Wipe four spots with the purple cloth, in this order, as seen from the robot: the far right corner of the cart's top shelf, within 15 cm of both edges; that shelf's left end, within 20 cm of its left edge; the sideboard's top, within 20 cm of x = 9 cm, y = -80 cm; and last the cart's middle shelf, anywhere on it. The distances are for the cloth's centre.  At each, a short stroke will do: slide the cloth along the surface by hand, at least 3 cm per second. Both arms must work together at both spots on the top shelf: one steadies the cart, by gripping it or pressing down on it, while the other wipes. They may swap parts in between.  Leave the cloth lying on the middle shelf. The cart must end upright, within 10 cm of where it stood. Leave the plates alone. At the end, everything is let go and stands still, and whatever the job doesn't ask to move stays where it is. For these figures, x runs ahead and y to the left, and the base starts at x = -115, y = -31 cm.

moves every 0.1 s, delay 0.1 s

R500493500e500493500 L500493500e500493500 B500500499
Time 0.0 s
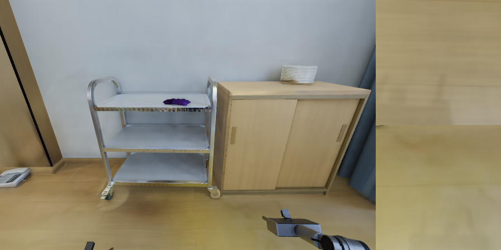C523 R601675383501564577600502498093e603639254 L404698364501570572600500499093e398642237 E500523

R501488498e501486499 L497485502e499486501
R501484498e501482499 L497481502e499482501
R501483499e500482499 L498481501e499482501
R501483499e500482499 L498481501e499482501
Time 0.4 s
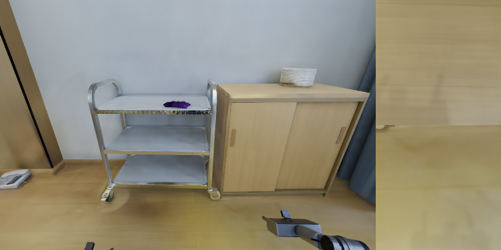C523 R601675383501564577600501498093e603640254 L404698364501570572600500499093e398643237 E500523

R501484499e501482499 L498481501e499482501
R501484499e501482499 L498481501e499482501
R501483498e500482499 L498481502e499482501
R501483498e500482499 L498481502e499482501
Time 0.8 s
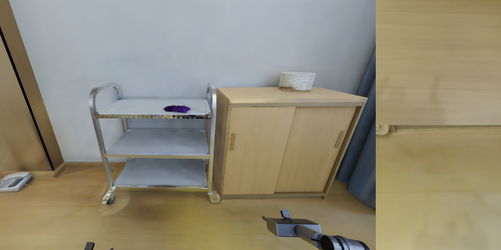C523 R601675383501564577600501498093e603640254 L404698364501570572600500499093e398643237 E500523

R501484499e501482499 L498481501e499482501
R501484499e501482499 L498481501e499482501
R501483499e500482499 L498481501e499482501
R501483499e500482499 L499480501e499482501
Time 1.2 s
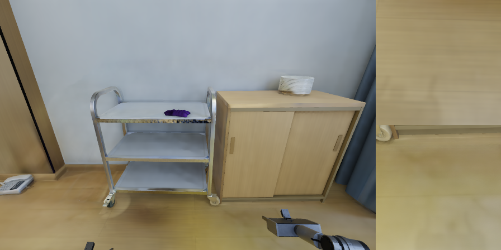C523 R601675383501564577600501498093e603640254 L404698364501570572600500499093e398643237 E500523

R501483499e500482499 L498481502e499482501
R501483498e501482499 L499482501e499482501
R501483499e501482499 L499481501e500482500
R501483499e500482500 L499481501e500482500
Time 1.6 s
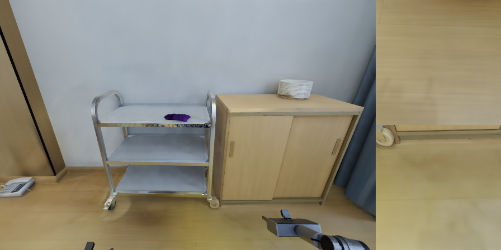C523 R601675383501564577600501498093e603640254 L404698364501570572600500499093e398643237 E500523

R501483499e500482499 L499482500e499482500
R501483499e501482499 L499481501e499482500
R501484498e501482499 L499481501e499482501
R501484498e501482499 L499481501e500482501
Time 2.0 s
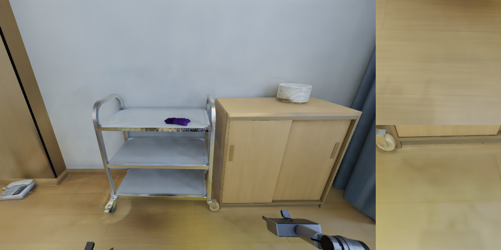C523 R601675383501564577600501498093e603640254 L404698364501570572600500499093e398643237 E500523

R501483499e500482499 L499481501e500482500
R501483499e500482500 L499481501e499482500
R500483499e501482499 L499481501e499482500
R501484499e501482499 L499481501e500481500
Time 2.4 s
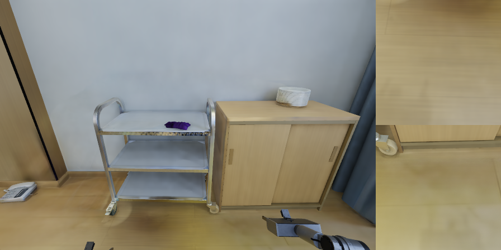C523 R601675383501564577600501498093e603640254 L404698364501570572600500499093e398643237 E500523

R501484499e500482499 L499482501e500481500
R501483499e500482499 L499482501e499482500
R501483498e501482499 L499481501e499482500
R501483498e501482499 L499481501e499482500
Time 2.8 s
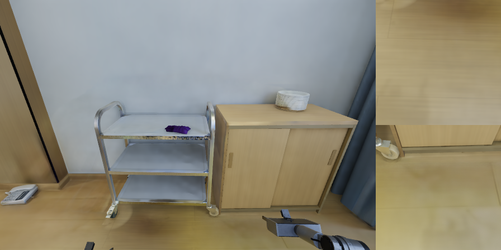C523 R601675383501564577600502498093e603640254 L404698364501570572600500499093e398643237 E500523

R501483499e500482499 L499481501e499482500
R501483499e500482500 L499481500e500482500
R501483499e501482499 L499481501e500482500
R501484499e501482499 L499482501e499482501
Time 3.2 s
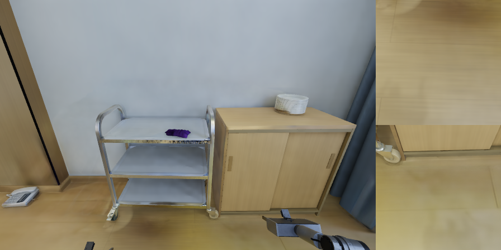C523 R601675383501564577600502498093e603640254 L404698364501570572600500499093e398643237 E500523

R501484499e500482499 L499482501e499482500
R501483498e500482499 L499481501e500482500
R501483498e501482499 L498481500e500482500
R501483499e501482499 L499481500e499482500
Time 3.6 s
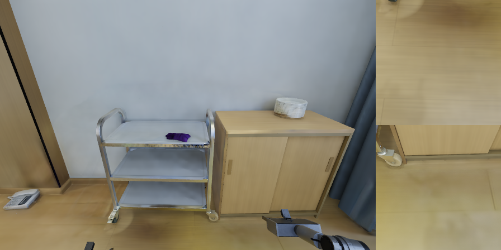C523 R601675383501564577600501498093e603640254 L404698364501570572600500499093e398643237 E500523

R501483499e500482500 L499481501e499482501
R501484499e500482499 L499482501e500482501
R500484499e501482499 L499482501e500482501
R500483499e501482499 L499481501e499482501
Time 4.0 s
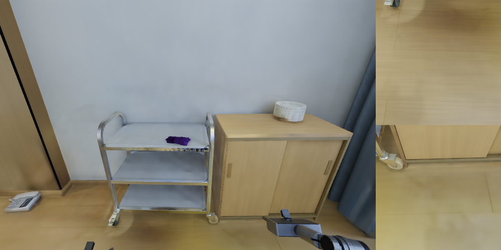C523 R601675383501564577600501498093e603640254 L404698364501569572600500499093e398643237 E500523

R501483498e500482499 L499481501e499482501
R501483498e500482499 L499481501e499482501
R501484499e501482499 L499481501e500482500
R501484499e501482500 L499482501e500482500
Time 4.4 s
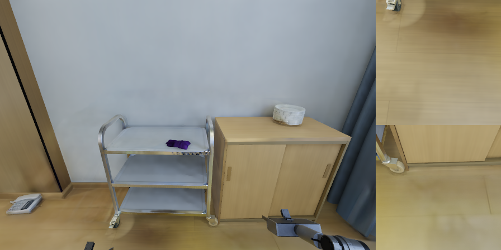C523 R601675383501564577600502498093e603640254 L404698364501569572600500499093e398643237 E500523

R501483499e500482499 L499482501e499482500
R501487499e500486499 L499485501e499486500
R501495499e501493499 L499492500e500493500
Re501496499 L499498501e500496500
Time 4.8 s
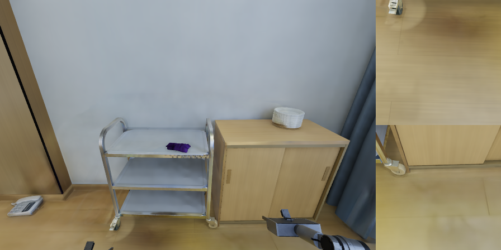C523 R601675383501564577600502498093e603640254 L404697364501569572600500499093e398643237 E500523

Re500497499 Le500496501
Re500497499 L499499501e500496500
Re500497499 Le499496500
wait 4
R504491496500498500500
R508483492500495500500
R517469485501491500500
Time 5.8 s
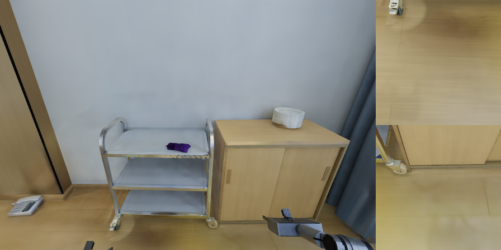C523 R601672382499564577600502501093e606639253 L404697364501569572600500499093e398643237 E500523

R522458479501487500500
R527450476500485499500
R528447474500485500500
R529446474501485500500
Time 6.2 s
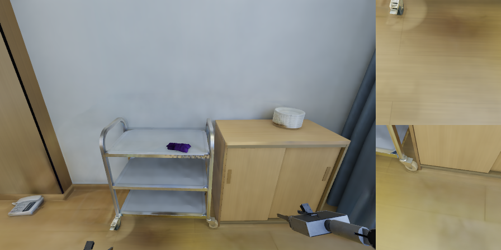C523 R610655373484564575598502520093e623635250 L404697364501569572600500499093e398643237 E500523

R529445474501484500500
R528445474501484500500
R529445474501484500500
R528445474501484500500
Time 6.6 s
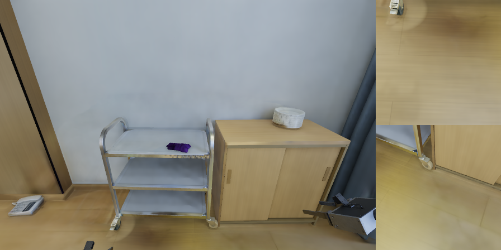C523 R621632361466563570590501543093e641624251 L404697364501569572600500499093e398643237 E500523

R528444474501484500500
R527447475501485500500
R525450477501487500500
R518463484501490500500
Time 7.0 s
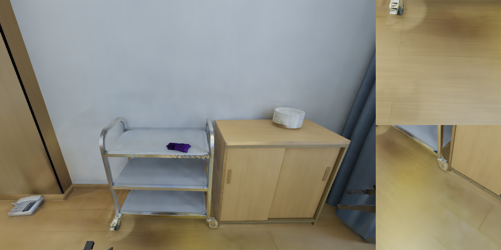C523 R633610351451562561578501562093e653611256 L404697364501569572600500499093e398643237 E500523

R512475489501493500500
R506488494501497500500
R502495499
hold
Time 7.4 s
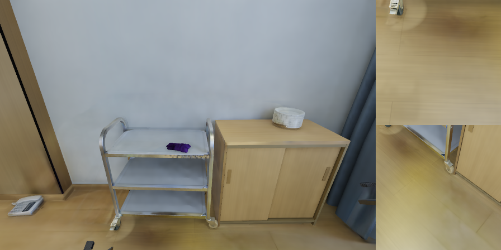C523 R637601347446561558573500569093e657604260 L404697364501569572600500499093e398643237 E500523

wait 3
B504502503
B509503505
B514505508
B517506508
B518506509
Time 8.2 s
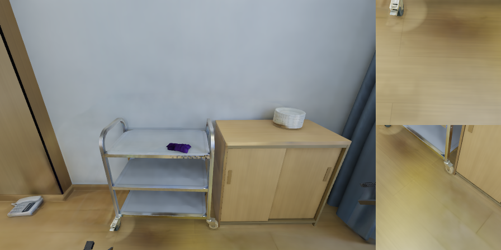C523 R637601347446561558573500569093e657604260 L404697364501569572600500499093e398643237 E500523

B518506510
B517506510
B517507510
B517507510
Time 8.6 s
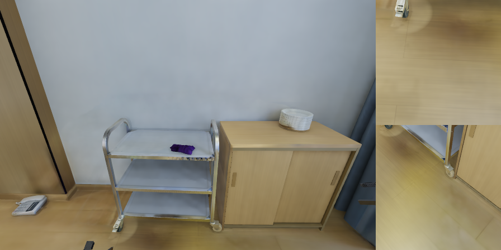C523 R637601347446561558573500569093e657604260 L404697364501569572600500499093e398643237 E500523

B517507510
B518507510
B518507510
B518506510
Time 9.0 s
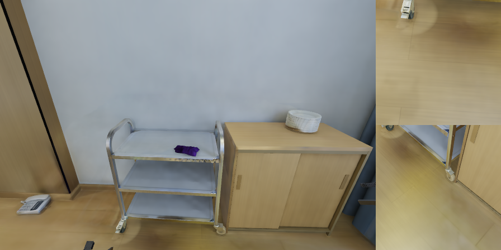C523 R637601347446561558573500569093e657604260 L404697364501569572600500499093e398643237 E500523

B518506510
B517506510
B517507510
B517507510
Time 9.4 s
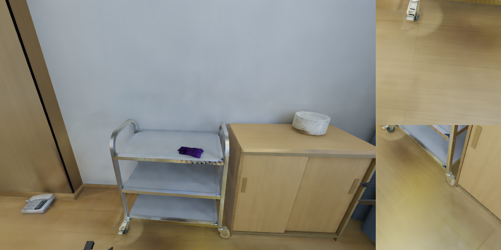C523 R637601347446561558573500569093e657604260 L404697364501569572600500499093e398643237 E500523

B517507510
B518506510
B518506510
B518506510
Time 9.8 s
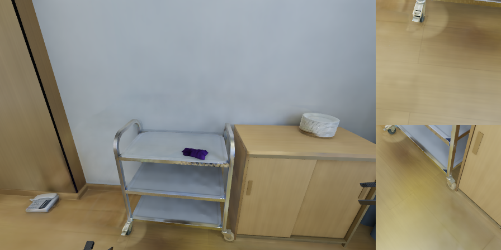C523 R637601347446561558573500569093e657604260 L404697364501569572600500499093e398643237 E500523

B518507510
B517507510
B517507509
B517507509
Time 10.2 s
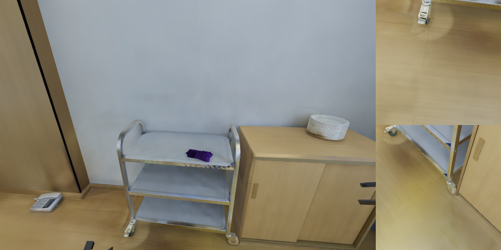C523 R637601347446561558573500569093e657604260 L404697364501569572600500499093e398643237 E500523

B518506510
B518506510
B518506510
B518506510
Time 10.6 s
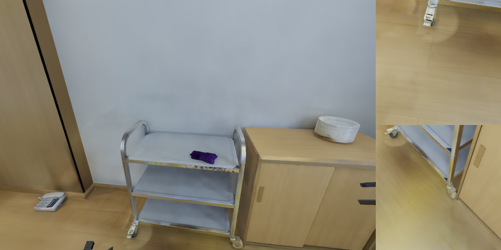C523 R637601347446561558573500569093e657604260 L404697364501569572600500499093e398643237 E500523

B517507510
B517507510
B517507510
B518506510
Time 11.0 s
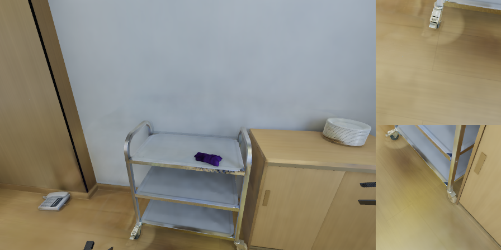C523 R637601347446561558573500569093e657604260 L404697364501569572600500499093e398643237 E500523

B518506510
B518506510
B518507510
B517507509
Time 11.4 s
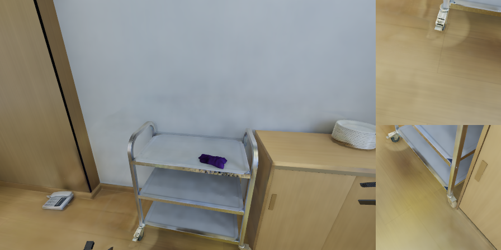C523 R637601347446561558573500569093e657604260 L404697364501569572600500499093e398643237 E500523

B517507509
B518506510
B518506510
B518506510
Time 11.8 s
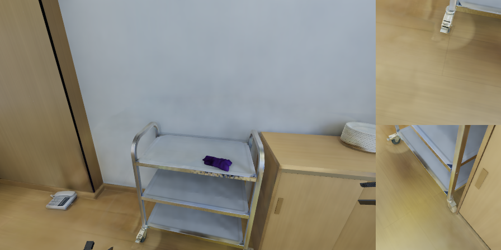C523 R637601347446561558573500569093e657604260 L404697364501569572600500499093e398643237 E500523

B518506510
B517507510
B517507510
B517507510
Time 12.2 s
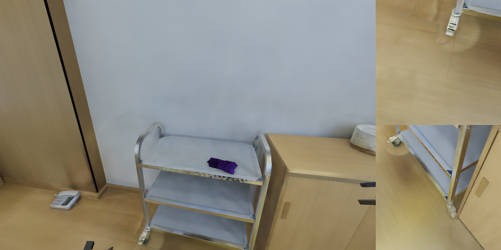C523 R637601347446561558573500569093e657604260 L404697364501569572600500499093e398643237 E500523

B518506510
B518506510
B518506510
B518506510
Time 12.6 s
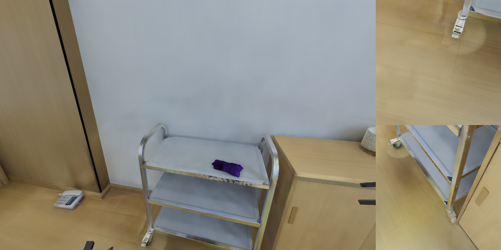C523 R637601347446561558573500569093e657604260 L404697364501569572600500499093e398643237 E500523

B518506510
B518506510
B518507510
B518507510
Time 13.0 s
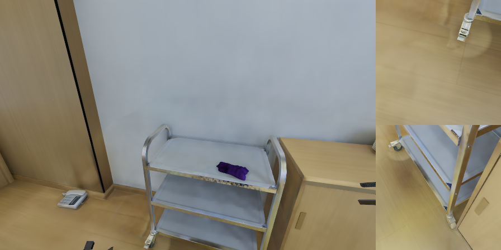C523 R637601347446561558573500569093e657604260 L404697364501569572600500499093e398643237 E500523

B517507510
B517506510
B517506509
B518506509
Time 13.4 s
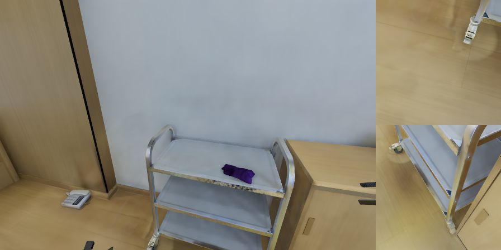C523 R637601347446561558573500569093e657604260 L404697364501569572600500499093e398643237 E500523

B518506510
B518507510
B518507510
B518507510
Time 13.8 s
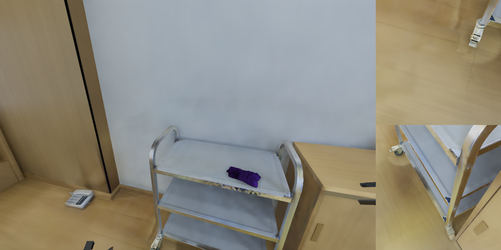C523 R637601347446561558573500569093e657604260 L404697364501569572600500499093e398643237 E500523

B518506510
B518506510
B518506510
B517506510
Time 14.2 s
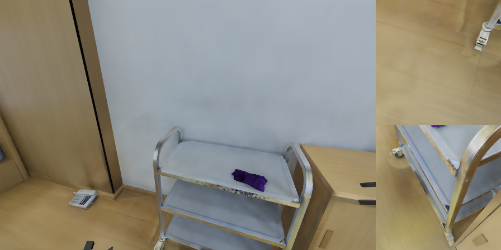C523 R637601347446561558573500569093e657604260 L404697364501569572600500499093e398643237 E500523

B517506510
B517506510
B518506510
B518507510
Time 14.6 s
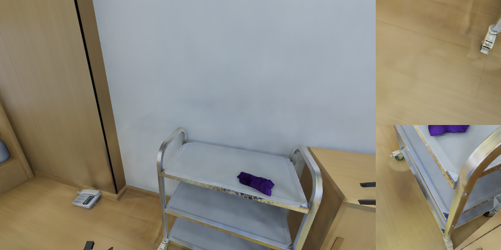C523 R637601347446561558573500569093e657604260 L404697364501569572600500499093e398643237 E500523

B518507510
B518507510
B518506510
B518506510
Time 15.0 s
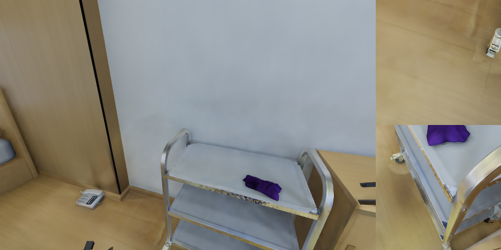C523 R637601347446561558573500569093e657604260 L404697364501569572600500499093e398643237 E500523

B518506510
B518506510
B518506510
B517506510
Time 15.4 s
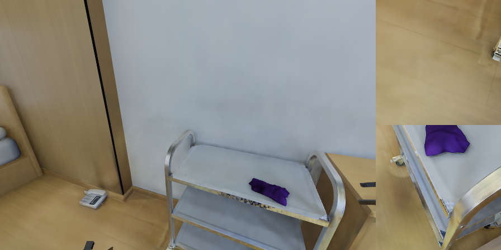C523 R637601347446561558573500569093e657604260 L404697364501569572600500499093e398643237 E500523

B517506510
B517506510
B518506510
B518506509
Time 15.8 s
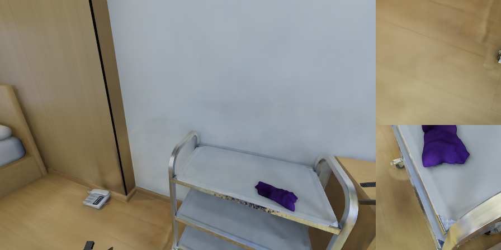C523 R637601347446561558573500569093e657604260 L404697364501569572600500499093e398643237 E500523

B518507509
B518507510
B518507510
B518506510
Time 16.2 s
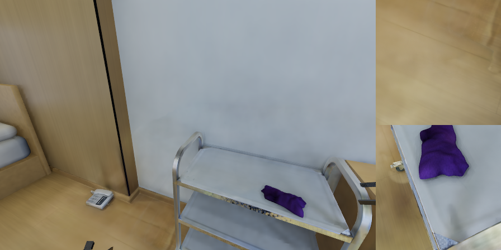C523 R637601347446561558573500569093e657604260 L404697364501569572600500499093e398643237 E500523

B518506510
B518506510
B518506510
B518506510
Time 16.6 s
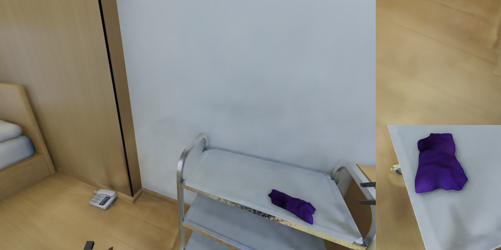C523 R637601347446561558573500569093e657604260 L404697364501569572600500499093e398643237 E500523

B517506510
B517506510
B513505507
B508503504
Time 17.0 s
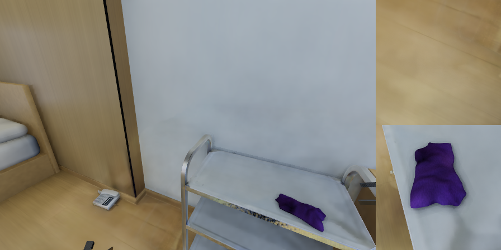C523 R637601347446561558573500569093e657604259 L404697364501569572600500499093e398643237 E500523

hold
hold
hold
hold
E315577
